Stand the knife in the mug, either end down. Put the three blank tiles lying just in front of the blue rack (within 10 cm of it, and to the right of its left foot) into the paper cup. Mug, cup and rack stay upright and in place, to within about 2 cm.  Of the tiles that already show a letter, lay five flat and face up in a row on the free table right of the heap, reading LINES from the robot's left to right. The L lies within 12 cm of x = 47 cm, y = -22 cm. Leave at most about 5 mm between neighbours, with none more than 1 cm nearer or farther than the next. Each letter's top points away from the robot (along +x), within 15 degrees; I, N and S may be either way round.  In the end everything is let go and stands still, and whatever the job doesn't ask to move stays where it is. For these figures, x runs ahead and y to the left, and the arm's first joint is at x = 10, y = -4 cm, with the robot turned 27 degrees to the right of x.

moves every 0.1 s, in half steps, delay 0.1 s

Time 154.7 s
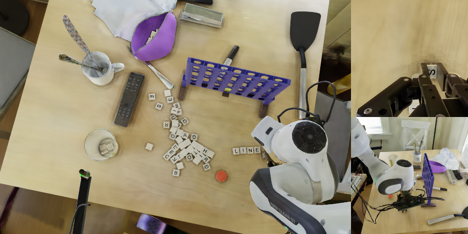C580 R568762266501600496507496400017e567607197

R495510528509502502490
R497508519507502502490
R499506511
R499502504
hold
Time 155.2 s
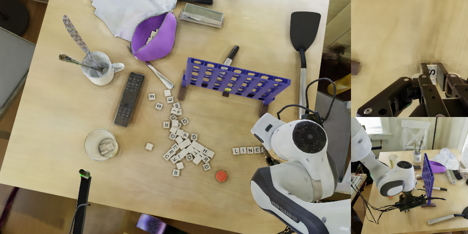C580 R568763270499600500507500400017e569609198

R501496498
R501496498
R501496496
R501496496
R501496496
R501496496
R501496496
R501496496
R501496496499500498515
R501494496499500498515
R501494496499500498515
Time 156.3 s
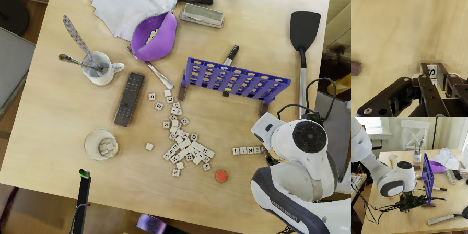C580 R568763270500600501506501400029e569609198

R499496496498500501508
R499498496
R497498497
hold
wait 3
R498474499
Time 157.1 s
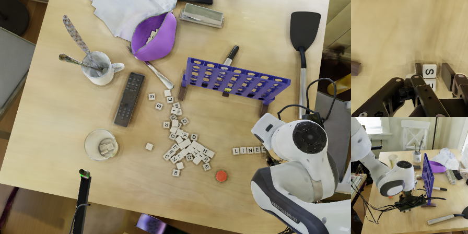C580 R568763270500600500506500400033e568607197

R498448499
R484422496499496498527
R472406489499496498527
R445402482499496496523
R425402475497496497514
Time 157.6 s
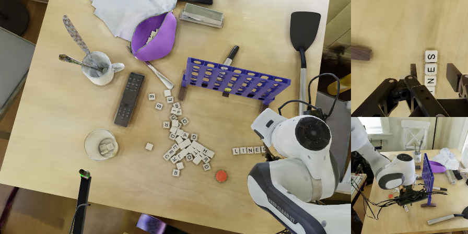C580 R563751271498600501505501400055e562601193

R411404473497496497505
R409406471496496495500
R445432476498496494500
R482458480500496492500
R509480487500496494500
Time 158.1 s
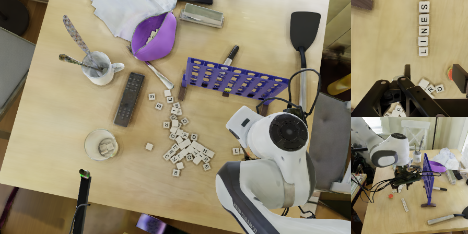C580 R546738268499600500505500400060e548591186

R515490496
R512492505
R508492512
R506492513
R502494514
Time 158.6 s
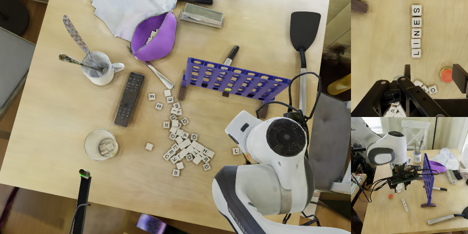C580 R548737266500600499506499400060e544589184

R499494513
R499496511
R498498507
hold
hold
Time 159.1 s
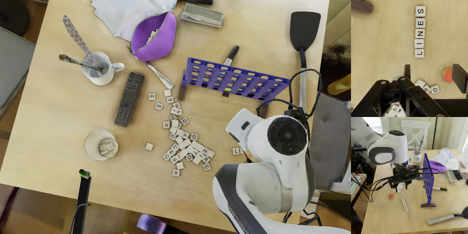C580 R548736267500600500507500400060e544589184

hold
hold
hold
hold
hold
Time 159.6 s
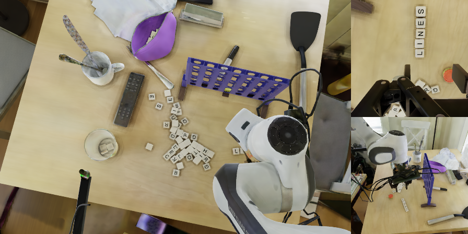C580 R548736267500600500507500400060e545589184

hold
hold
hold
hold
hold
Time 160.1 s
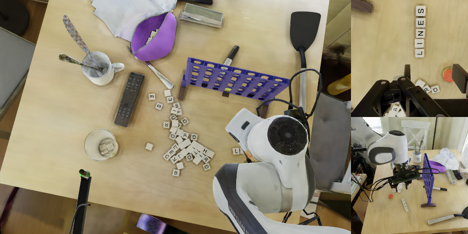C580 R548736267500600500507500400060e545589184

hold
hold
